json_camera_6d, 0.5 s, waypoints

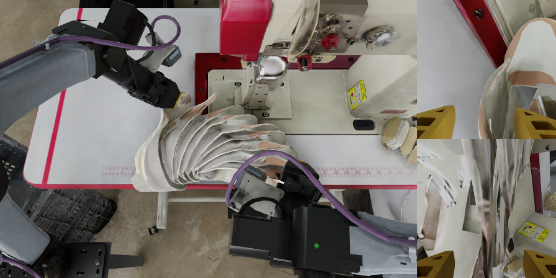R 147 73 569, 11 -45 89, 27 -84 -46, 46. L -94 -95 678, 47 24 85, 77 36 -53, 41. Camera 697, 0 -37 -93
{"right": {"position": [0.147, 0.073, 0.569], "rotation": [-0.956, -0.293, -0.030, 0.273, -0.845, -0.460], "gripper": 0.046}, "left": {"position": [-0.094, -0.095, 0.678], "rotation": [0.436, -0.900, 0.013, 0.766, 0.363, -0.531], "gripper": 0.041}}

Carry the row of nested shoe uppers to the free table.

{"right": {"position": [0.145, 0.071, 0.570], "rotation": [-0.953, -0.298, -0.048, 0.285, -0.836, -0.469], "gripper": 0.045}, "left": {"position": [-0.096, -0.086, 0.687], "rotation": [0.441, -0.897, 0.042, 0.774, 0.355, -0.524], "gripper": 0.040}}
